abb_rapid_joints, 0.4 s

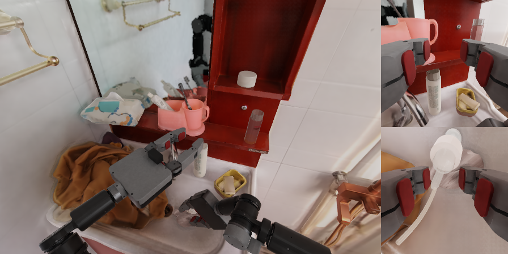R joints -77 109 -145 64 -4 -55 -83, 467 4 -355, 33 41 -85, -54 -65 -53, 61. L joints -84 -88 148 -110 47 20 -41, 529 -12 59, 73 -69 0, -69 -73 -4, 64. Torso joints 127. Base. Camera 75 -1 475, 78 -1 -63, -1 -100 0
T_ROB_R: MoveAbsJ [-77.3,109.5,-145.4,63.6,-3.9,-54.9,-83.1], vmax, fine, tool0;
T_ROB_R: g_MoveTo 60.8;
T_ROB_L: MoveAbsJ [-83.5,-88.4,148.4,-110.0,47.4,20.1,-40.6], vmax, fine, tool0;
T_ROB_L: g_MoveTo 64.4;
Set_torso [126.6];
Set_base [0.0,0.0,0.0];

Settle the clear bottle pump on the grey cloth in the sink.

T_ROB_R: MoveAbsJ [-78.2,108.1,-145.8,68.8,-3.8,-58.5,-83.2], vmax, fine, tool0;
T_ROB_R: g_MoveTo 61.6;
T_ROB_L: g_MoveTo 66.1;
Set_base [-0.1,-0.3,0.0];
